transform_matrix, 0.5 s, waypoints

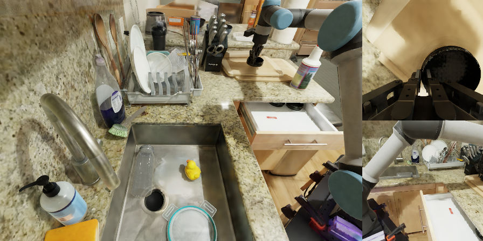R 740 -326 256, 0 -1 -100, 17 -99 1, 8. Camera 212 617 678, 57 -46 -68, -60 -80 4
matrix: 0.986 0.166 0.002 0.740 0.166 -0.986 -0.009 -0.326 0.001 0.009 -1.000 0.256; gripper: 0.008

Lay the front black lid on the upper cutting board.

matrix: 0.986 0.166 -0.001 0.745 0.166 -0.986 0.002 -0.327 -0.001 -0.002 -1.000 0.227; gripper: 0.000
